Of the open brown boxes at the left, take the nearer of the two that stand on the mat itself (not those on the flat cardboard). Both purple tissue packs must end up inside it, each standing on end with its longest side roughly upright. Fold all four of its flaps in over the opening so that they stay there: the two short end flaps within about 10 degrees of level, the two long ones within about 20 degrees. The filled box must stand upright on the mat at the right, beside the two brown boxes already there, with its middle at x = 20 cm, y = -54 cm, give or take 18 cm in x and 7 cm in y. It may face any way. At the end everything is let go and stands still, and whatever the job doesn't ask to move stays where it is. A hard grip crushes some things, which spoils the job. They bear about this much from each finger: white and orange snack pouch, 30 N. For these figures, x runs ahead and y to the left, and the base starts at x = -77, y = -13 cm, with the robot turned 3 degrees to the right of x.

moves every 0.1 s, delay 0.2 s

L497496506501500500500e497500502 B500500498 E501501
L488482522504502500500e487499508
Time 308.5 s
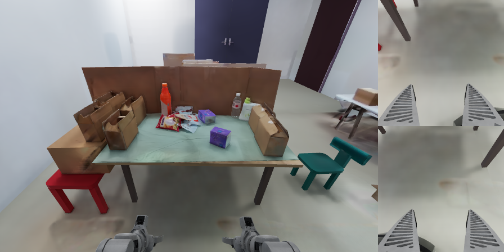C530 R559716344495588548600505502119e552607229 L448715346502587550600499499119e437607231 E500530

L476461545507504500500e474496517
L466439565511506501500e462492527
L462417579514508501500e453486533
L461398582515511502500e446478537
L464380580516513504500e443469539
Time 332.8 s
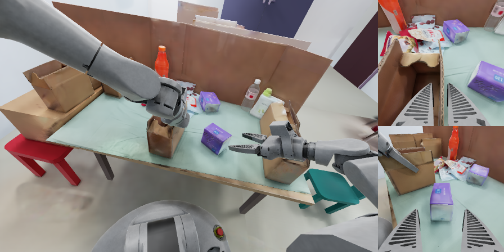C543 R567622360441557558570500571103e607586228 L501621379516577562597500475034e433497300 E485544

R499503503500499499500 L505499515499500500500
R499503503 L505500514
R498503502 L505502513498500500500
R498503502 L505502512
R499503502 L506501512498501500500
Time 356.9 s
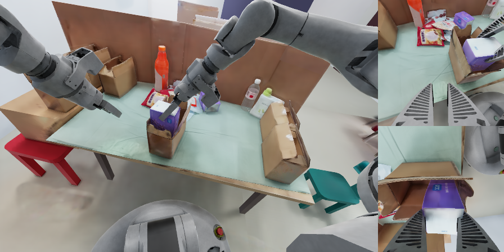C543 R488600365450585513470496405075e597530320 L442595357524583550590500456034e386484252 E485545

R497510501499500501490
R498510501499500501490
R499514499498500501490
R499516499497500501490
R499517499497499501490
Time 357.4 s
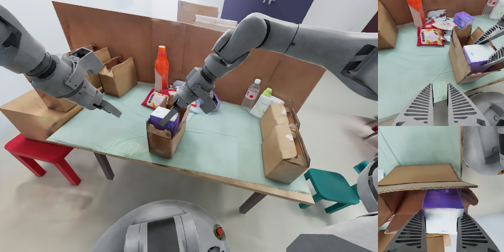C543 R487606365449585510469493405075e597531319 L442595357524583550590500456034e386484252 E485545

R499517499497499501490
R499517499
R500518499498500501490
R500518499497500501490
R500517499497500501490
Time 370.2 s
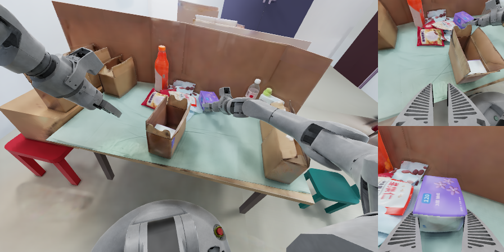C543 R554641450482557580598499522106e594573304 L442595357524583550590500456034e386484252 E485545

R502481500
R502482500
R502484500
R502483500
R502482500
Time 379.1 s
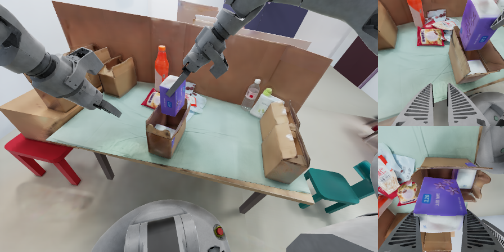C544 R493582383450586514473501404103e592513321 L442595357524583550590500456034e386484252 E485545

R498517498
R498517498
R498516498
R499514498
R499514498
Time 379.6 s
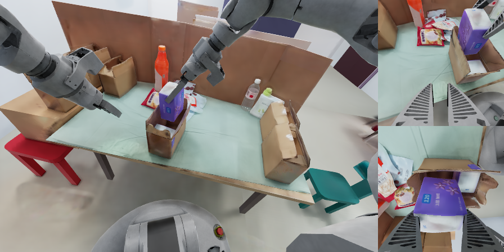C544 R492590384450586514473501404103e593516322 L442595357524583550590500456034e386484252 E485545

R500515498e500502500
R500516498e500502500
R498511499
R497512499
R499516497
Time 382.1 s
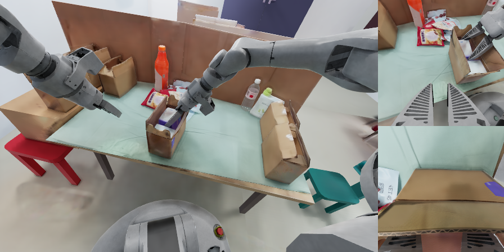C544 R491624383450586514473500404103e593529322 L442595357524583550590500456034e386484252 E485545

R500501499500500500508
R500502498
R500502498
hold
R501496499
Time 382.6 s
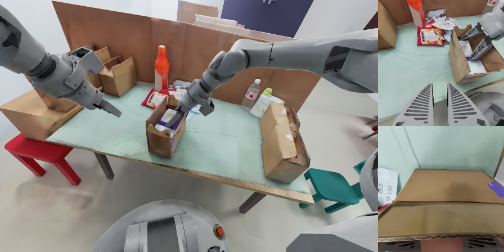C544 R491624383450586514474500404110e593529322 L442595357524583550590500456034e386484252 E485545

R501490499
R501485499
R501482499
R500481500
R500481500
R500481500
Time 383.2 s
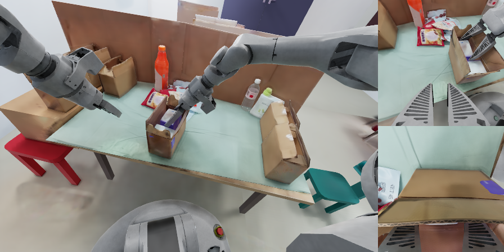C544 R492620383450586514474500404110e593527322 L442595357524583550590500456034e386484252 E485545

R500481500
R500481500
R499485500
R502486501
R504486502
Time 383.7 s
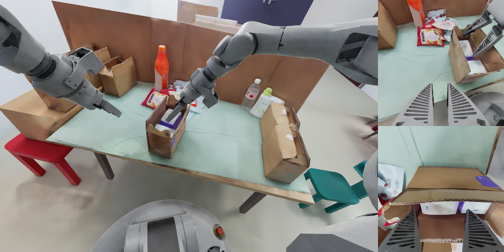C544 R493613383450586514474500404110e594524321 L442595357524583550590500456034e386484252 E485545

R506485504
R508485507
R509485507
R509485507502501500500
R510486506
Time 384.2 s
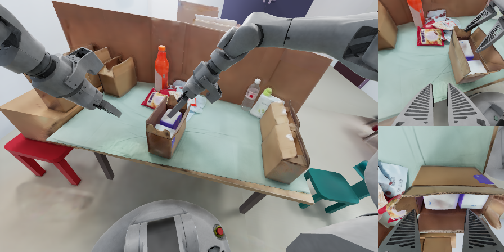C544 R495607384450586513474499403110e595521320 L442595357524583550590500456034e386484252 E485545

R510486506
R509486505
R507490505
R505495503
R503499501
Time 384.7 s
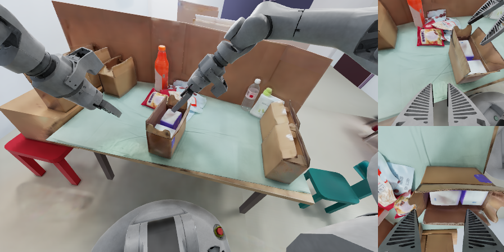C544 R499601386450585515473501404110e597519319 L442595357524583550590500456034e386484252 E485545

R503499501
R502499500
R502500500
hold
hold
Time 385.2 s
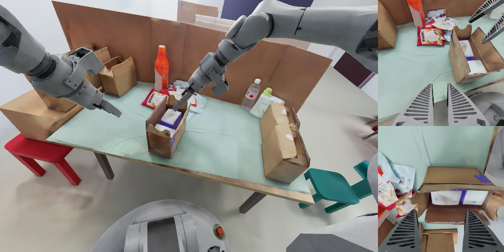C544 R499600387450585515473501404110e597519319 L442595357524583550590500456034e386484252 E485545

hold
R501500503500500501460 L505502498500500500516
R502500506500500501460 L511504497500499500516
R502500510501500501460 L515505495499499500509
R502501512501500501460 L515504496499499500500
R502502513500500501460 L515504496499498500500
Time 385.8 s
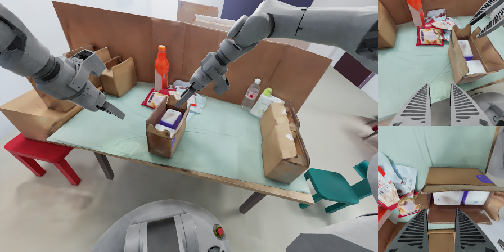C544 R501600389450585515473501404061e597519319 L444596356524583550590500457049e387484253 E485545

R502502513500500502468 L515505496
R501502513500499502482 L515505496500499500500
R502502512 L514505495499498500500
R501502512 L514504495
R501502512 L514504496500499500500
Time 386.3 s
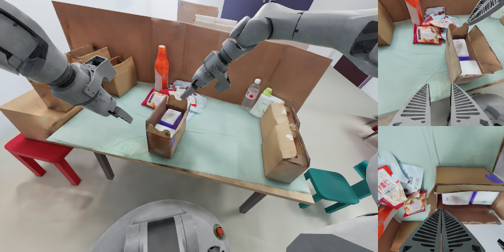C544 R503600396448584516472501404000e596520320 L450598354522584549592499460050e389482257 E485545

R502502513500500501500 L515505496500498500500
R502502513 L515505495
R502502513500500502500 L515505495499499501500
R501502513 L515505495499498501500
R502503513 L514506495
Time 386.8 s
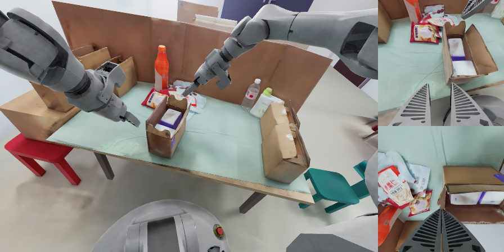C544 R505600403447583517472501404000e593521322 L457600352520585549593499463050e392481261 E485545

R501502512500499501500 L514506495499499500500
R500507507 L514505495
R499513503 L514505495499498500500
R499515501 L514505495
R499515502e498502501 L514505495499499500500
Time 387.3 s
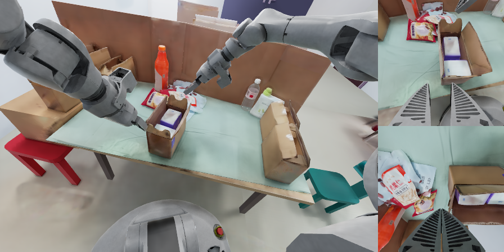C544 R506602409446582517472501404000e590523323 L463603350518585549594500466050e396480267 E485545

R499515502e498501501 L514506494499498500500
R495509503 L514506495
R494503496 L514506495499499500500
R494502488 L514505494498498501500
R494499485 L514505494
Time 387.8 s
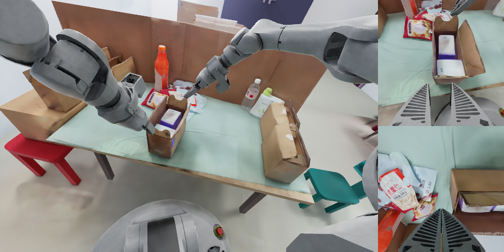C544 R506609409446583517473502404000e590525324 L471605348517586548595499469050e401480273 E485545

R495498486 L514506495499499500500
R495498485 L514506494499498500500
R496498486 L513506495e520491510
R496498486 L509503501e520489507
R496498486 L506498510
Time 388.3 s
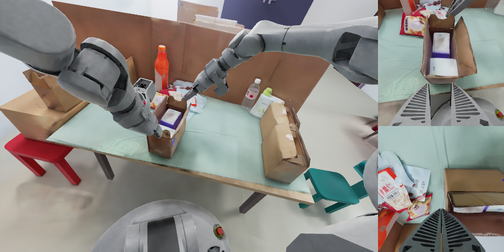C544 R504609403446583517473501404000e593524322 L477608346515587547596499472050e406480278 E485545

R495500486 L504497515
R495503486 L505498513
R495504485 L506499512
R495504485 L506499512e512496505
R496504486 L505499511e512496504
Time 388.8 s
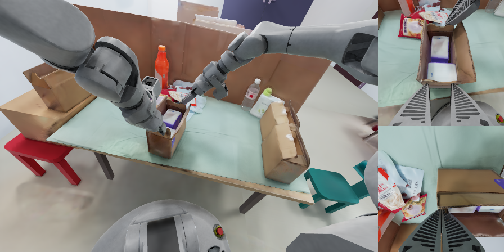C544 R503610396446583517473502404000e597523320 L479607351514587548596500472050e412477280 E485545

R497504491 L503500511
R498504495 L503503511
R497507494 L505505511
R497511492 L506505511
R497511492 L505505510
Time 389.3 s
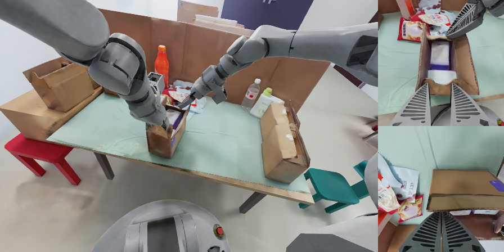C544 R501612392446583517472502404000e599524318 L481608358514587548596500472050e417477283 E485545

R497508494 L504505506
R497506496e501498499 L503505503
R497505497e500497500 L503506504
R495499500 L503508506
R495498500 L502507504
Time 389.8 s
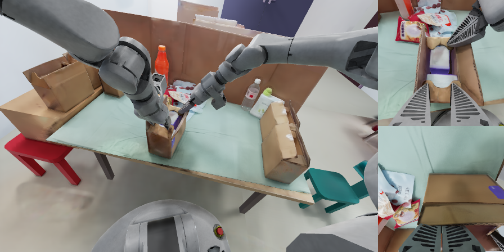C544 R502617390447583516472501404000e599525318 L482610362514587547596499472050e419479286 E485545

R496499499 L502505502
R496499499 L501504502
R496499499 L500503502
R498494498 L500500502500500500460
R500490498 L499496502500500500460
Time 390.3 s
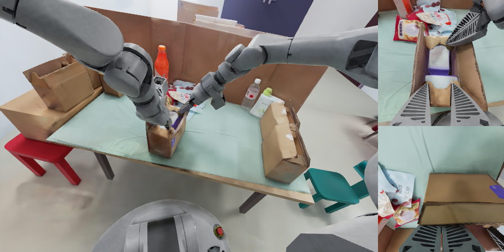C544 R501617390446583516472501404000e599524318 L483613363514587547596499472050e420481288 E485545

R502486497 L498491501500500500471
R504485497 L498486502
R504484497 L498484502
R503484497 L498484503
R502488497 L499487502
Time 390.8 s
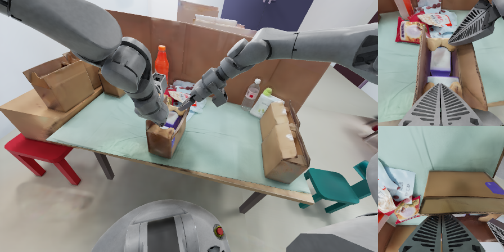C544 R502611389446582516473501404000e600522317 L482610363514587547596500472000e420479287 E485545

R504489496 L496489503501504499500
R506488495 L493489504502509499500
R507489495 L490490505502509499500
R508490495 L490489505502509499500
R509489495 L489488505502510499500
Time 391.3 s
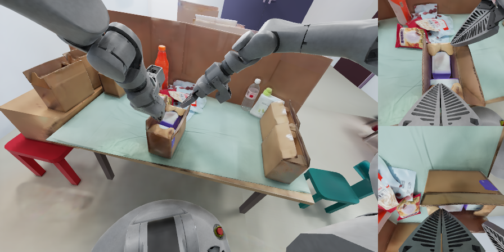C544 R503606387445582516473501404000e603520315 L480605365519586547593499464000e416477283 E485545

R509488496 L489488505502510499500
R508490496 L490490505502508499500
R506495498 L494494503501503500500
R503499500 L497497501
R502501500
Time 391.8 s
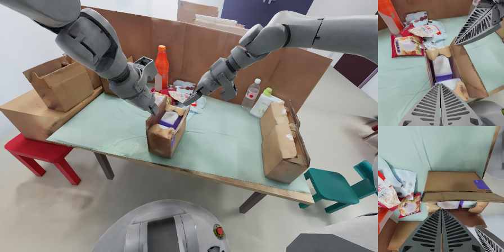C544 R506601385445582516473501404000e605518312 L476600367528584546586499450000e410476278 E485545

R502501500
R502501500
R502501500
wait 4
R505500497 L498500501501503499500
R509501494 L496500503501506499500
R511500493 L494501503500506499500
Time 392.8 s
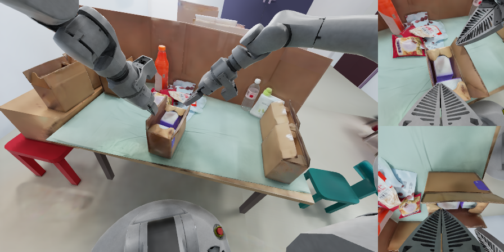C544 R507601385446582516473501404000e606519311 L476600367528584546586500449000e410476278 E485545

R511499493 L493501503500506499500
R512499493 L493502503501506499500
R512499493 L493501504501506500500
R511499494 L493501503500506500500
R505504496 L493501503500506499500
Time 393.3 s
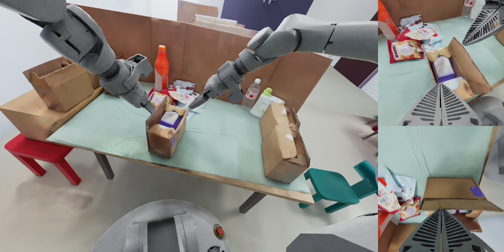C544 R513602381446583516473501404000e610520307 L473599369534583544580499440000e407478276 E485545

R501509498 L493502503501506499500
R499512498 L493502503501506499500
R499513498 L494501503501506499500
R499514498 L494500505501507499500
R499514498 L494501505501507499500
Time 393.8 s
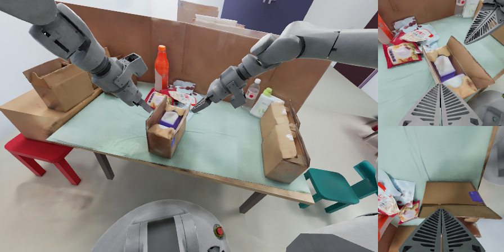C544 R516606379446583516472501404000e612522305 L470600371540582541572499431000e405479276 E485545

R498513498e501498499 L494501504501506499500
R493505500e497494503 L495501503500506499500
R485491506 L494500503500506499500
R483490506 L496506504501504500500
R482491505 L498512505
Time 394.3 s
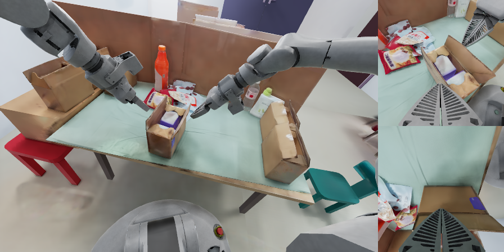C544 R515612378446583516472500404000e612522305 L468600373545581537564499423000e404481277 E485545

R483493504 L499515504
R484494504 L499515504
R486495503 L499513504
R485497503 L504507501
R484499503 L510503499
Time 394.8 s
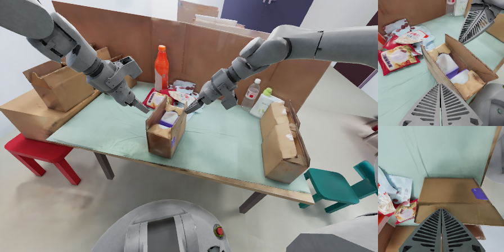C544 R508608381446583516473501404000e608520310 L467604375546581536563499422000e404484279 E485545

R483500503 L516500497
R485499503 L515500496
R485499503 L514502495
R484499503 L514503495
R485503502 L515504494
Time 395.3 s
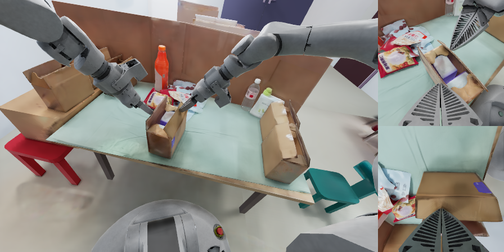C544 R502608383446583516472501404000e604519314 L472605375545581537563500422000e406484281 E485545

R486506502 L516504494
R487505502 L515503494
R487504502 L511503495
R486505502 L508504497
R489504501 L510506497
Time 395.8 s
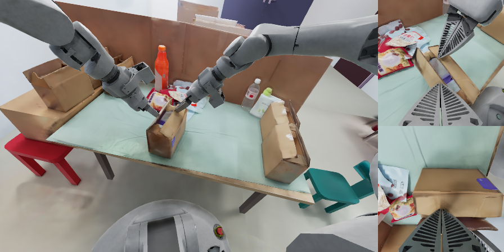C544 R497611384447583516472501404000e600519317 L478607373545581537563500422000e408484283 E485545

R492503500 L513507496
R494501501 L514508495
R494501501 L513508496
R495497500 L509507497
R497493500 L506506497
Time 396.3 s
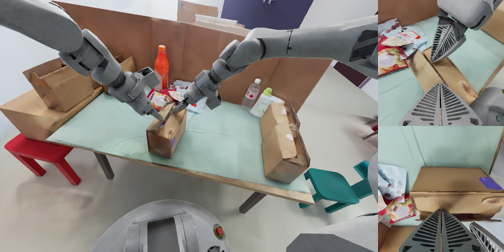C544 R495613385447583516472501404000e598520318 L482610372545581537563500422000e409485285 E485545

R499488501 L505505498
R501484501 L504505498
R503483501 L501497499
R503482501e504488496 L497490500
R503483502e503488496 L495487500
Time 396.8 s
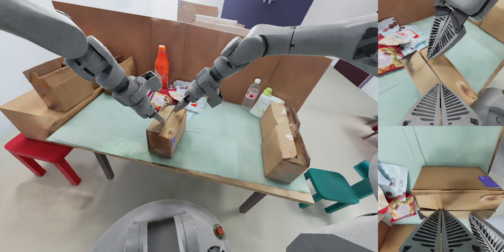C544 R496610385446583516472501404000e599518318 L484612371545581537563500422000e410486285 E485545

R501481503501499501540 L494487500
R502483503501499501540 L494487500
R506485504501500501540 L493487500
R507486504500501501540 L491489501500500500540
R507486503500501500540 L489490501500500500540
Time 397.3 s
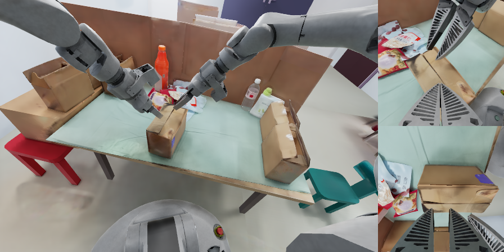C544 R498603385446582516473501404040e600515316 L481606372546581536562500422000e409483283 E485545

R507485504501500500540 L488491502500500500540
R506485504501500500540 L488491503500500500540
R506485504500500500528 L487491503500500500540
R507485504500500500512 L487490502500500500540
R507486504 L488491502500500500540
